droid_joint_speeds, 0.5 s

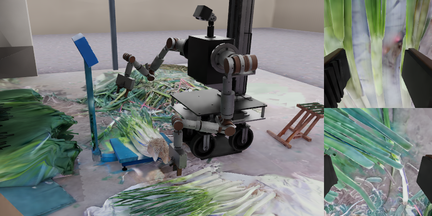R joints -79 51 103 -120 40 115 -20, 464 -457 357, 31 -2 -95, 62 -76 22, 72. L joints -85 -99 95 -107 7 102 -16, 342 398 135, 0 -1 -100, 4 -100 1, 45. Camera 891 1684 1024, -32 -88 -34, -94 34 0

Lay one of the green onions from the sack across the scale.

[0.00, 0.00, 0.00, 0.00, 0.00, 0.00, 0.00, 0.01, 0.09, -0.01, 0.00, 0.10, 0.01, -0.19, -0.01, 0.39]
